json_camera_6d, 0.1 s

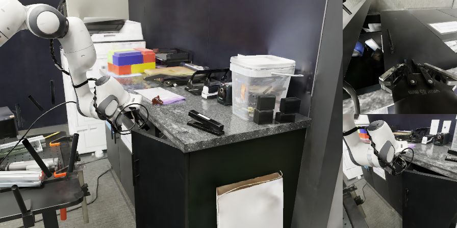R -122 60 1487, 45 58 68, -43 -53 73, 18. Camera 579, 0 -94 -34
{"arm": {"position": [-0.122, 0.060, 1.487], "rotation": [-0.783, 0.622, -0.013, -0.430, -0.526, 0.733], "gripper": 0.018}}

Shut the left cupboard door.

{"arm": {"position": [-0.108, 0.055, 1.492], "rotation": [-0.776, 0.630, -0.009, -0.435, -0.526, 0.731], "gripper": 0.018}}
